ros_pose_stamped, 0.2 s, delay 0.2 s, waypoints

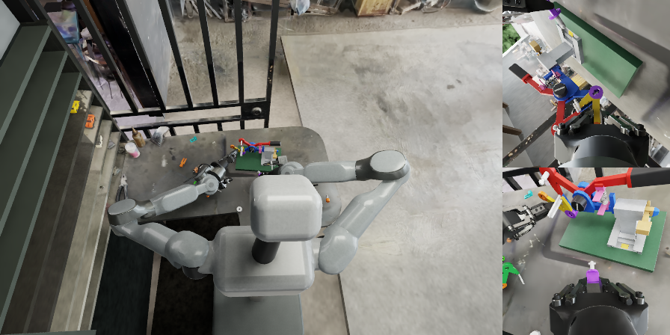R 445 -27 69, 39 37 -84, 29 -92 -27, 23. L 584 100 102, 82 -46 -34, 8 69 -72, 14. Camera -184 39 1283, 49 -1 -87, -2 -100 0
right_pose: {position: {x: 0.4453, y: -0.0267, z: 0.0686}, orientation: {x: -0.953, y: -0.113, z: -0.227, w: 0.167}}
right_gripper: {position: 0.0233}
left_pose: {position: {x: 0.5836, y: 0.1000, z: 0.1018}, orientation: {x: -0.149, y: 0.805, z: -0.367, w: 0.442}}
left_gripper: {position: 0.0137}

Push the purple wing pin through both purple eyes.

right_pose: {position: {x: 0.4573, y: 0.0630, z: 0.0586}, orientation: {x: -0.890, y: 0.028, z: -0.253, w: 0.377}}
right_gripper: {position: 0.0000}
left_pose: {position: {x: 0.5828, y: 0.0991, z: 0.1023}, orientation: {x: -0.150, y: 0.805, z: -0.367, w: 0.442}}
left_gripper: {position: 0.0000}
